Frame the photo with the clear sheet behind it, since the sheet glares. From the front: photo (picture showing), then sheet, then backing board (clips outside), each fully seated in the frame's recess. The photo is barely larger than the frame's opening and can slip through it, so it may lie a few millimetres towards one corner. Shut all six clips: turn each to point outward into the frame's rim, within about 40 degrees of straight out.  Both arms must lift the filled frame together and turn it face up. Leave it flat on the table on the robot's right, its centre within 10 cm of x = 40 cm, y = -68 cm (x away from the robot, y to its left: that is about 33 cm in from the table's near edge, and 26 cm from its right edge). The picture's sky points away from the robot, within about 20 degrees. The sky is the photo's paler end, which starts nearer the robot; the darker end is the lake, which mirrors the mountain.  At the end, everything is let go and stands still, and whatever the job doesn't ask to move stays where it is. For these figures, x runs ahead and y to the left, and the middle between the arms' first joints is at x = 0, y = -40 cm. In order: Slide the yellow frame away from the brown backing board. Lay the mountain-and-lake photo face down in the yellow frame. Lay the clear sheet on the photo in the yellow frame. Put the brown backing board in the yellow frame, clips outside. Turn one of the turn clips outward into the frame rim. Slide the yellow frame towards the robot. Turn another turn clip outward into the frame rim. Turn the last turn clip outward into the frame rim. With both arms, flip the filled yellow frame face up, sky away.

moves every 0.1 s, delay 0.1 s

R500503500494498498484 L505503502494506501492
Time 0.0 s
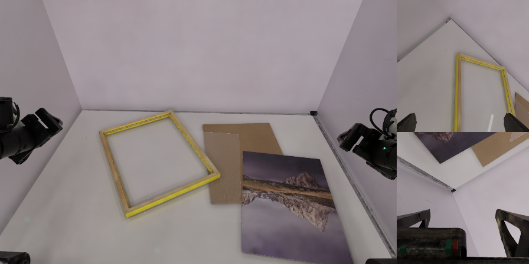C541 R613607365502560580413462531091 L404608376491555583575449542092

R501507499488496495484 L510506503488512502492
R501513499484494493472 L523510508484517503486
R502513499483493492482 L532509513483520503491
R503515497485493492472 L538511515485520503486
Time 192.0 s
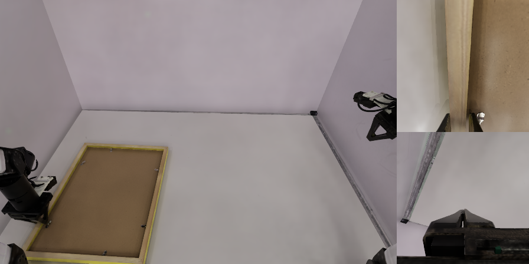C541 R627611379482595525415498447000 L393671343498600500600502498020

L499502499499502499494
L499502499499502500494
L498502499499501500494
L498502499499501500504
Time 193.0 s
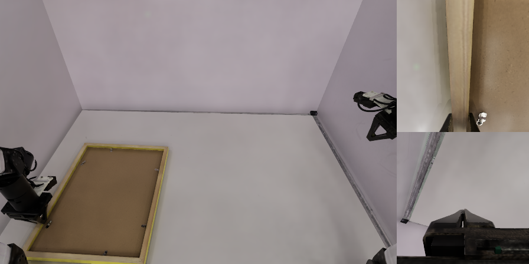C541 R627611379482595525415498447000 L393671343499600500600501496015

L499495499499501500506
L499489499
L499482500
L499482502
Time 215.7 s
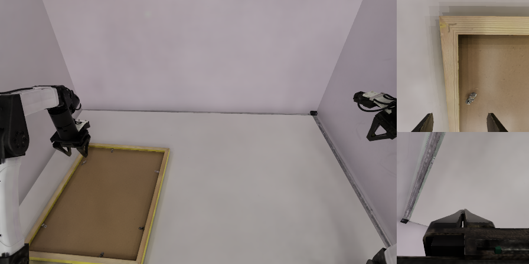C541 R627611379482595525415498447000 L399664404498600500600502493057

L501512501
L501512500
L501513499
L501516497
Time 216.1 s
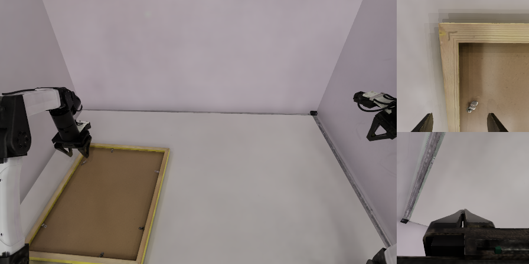C541 R627611379482595525415498447000 L399666405498600501600502493057

L501519495
L501518493
L501518493
L501518493
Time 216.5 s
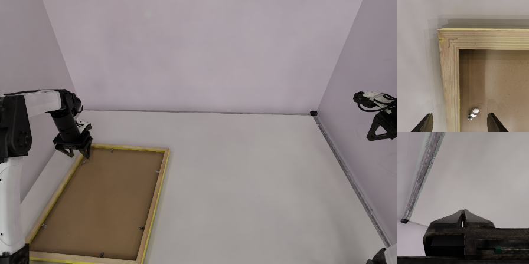C541 R627611379482595525415498447000 L399668406498600501600502493057

L501516493
L501515492
L501512493
L501511492
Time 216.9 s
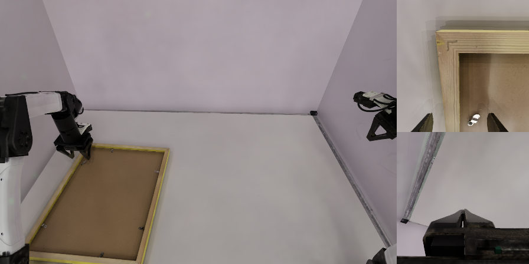C541 R627611379482595525415498447000 L399670406498600502600502493057

L501510492
L501510492
L501509493
L501506496
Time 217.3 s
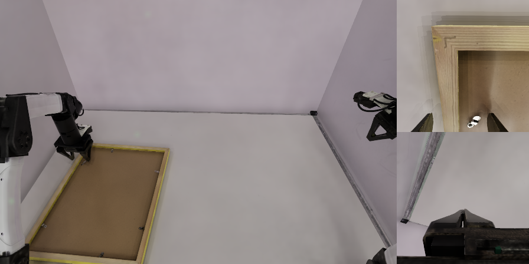C541 R627611379482595525415498447000 L399671405498600500600502493057

L501503498
hold
hold
L499501499500500500486
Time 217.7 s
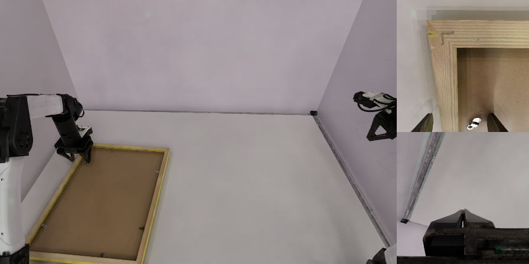C541 R627611379482595525415498447000 L399672404498600499600501493057

L497501499500500500486
L495501500500500501473
L490500500500500503481
L490500500500500502470
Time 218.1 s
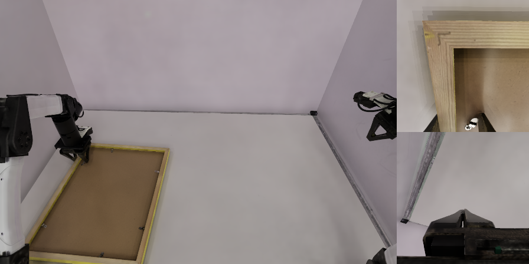C541 R627611379482595525415498447000 L399672405500600500600500494034

L492501499499501501481
L495501498499501500488
L497501498498501500494
L497501498498501500494
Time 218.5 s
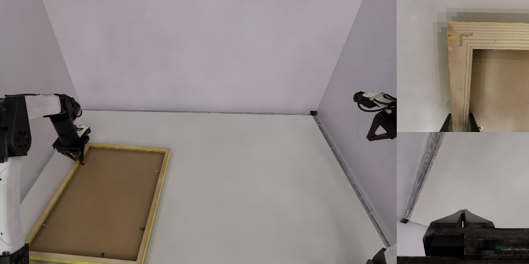C541 R627611379482595525415498447000 L397672405498600501600502494015

L497501498498501500494
L497501498498500500504
L497501498
L497501498
L497501498
L497501498
L497501498
L497500498498500500514
L497500498498500500512
L497492498498500500511
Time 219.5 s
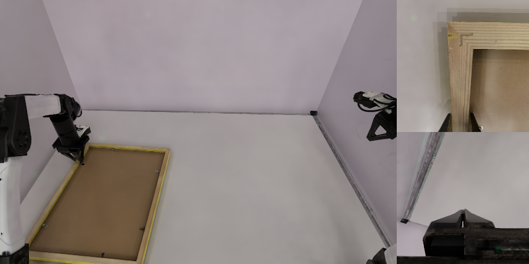C541 R627611379482595525415498447000 L397672405498600501600502494022

L498485498
L498475499
L498465501
L498462502
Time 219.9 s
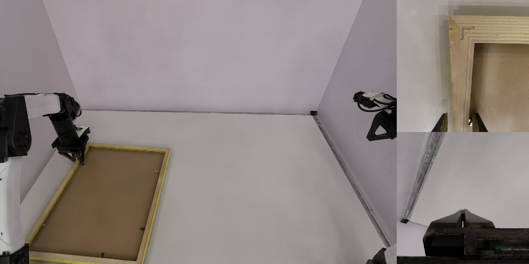C541 R627611379482595525415498447000 L397670404498600498600502494027

L498462503
L497469487504501499500
L495474472506501499500
L494477459508500498500
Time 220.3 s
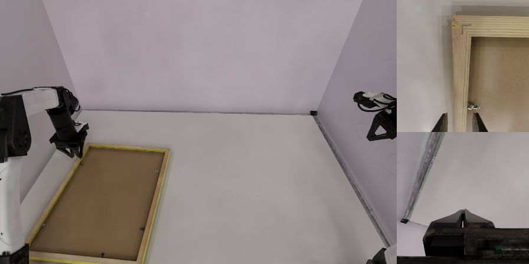C541 R627611379482595525415498447000 L397666404499600497600501494027

L493472475511500499500
L492472485515501499506
L493478484515501499506
L494485469513501499500
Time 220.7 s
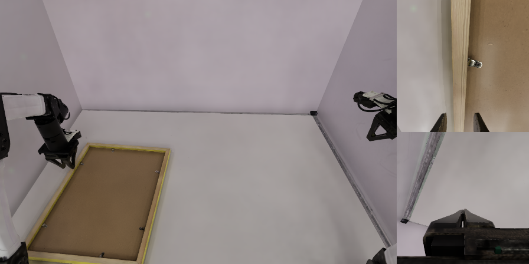C541 R627611379482595525415498447000 L396664388501600498600499495031

L494483478511501499500
L493481483514502500500
L493483483514502500500
L494488469513502500500
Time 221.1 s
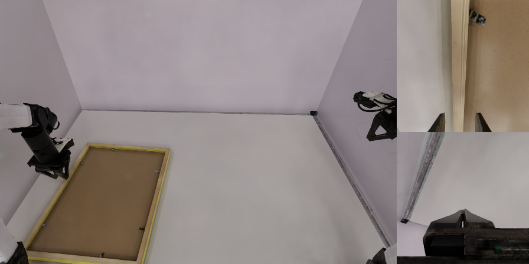C541 R627611379482595525415498447000 L396664377503600502600497495032

L494486479511501500500
L494486482513502501500
L493488480513502501500
L494493467512502501500
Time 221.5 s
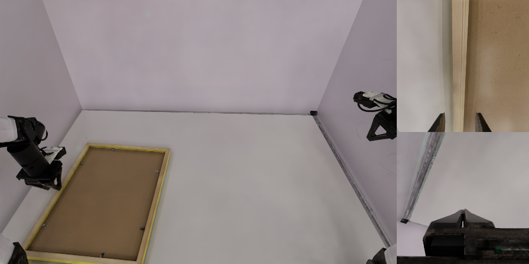C541 R627611379482595525415498447000 L395663366503600507600497495032

L494490477511502501500
L494490480512502501500
L494492478512503501500
L494496469510502501500
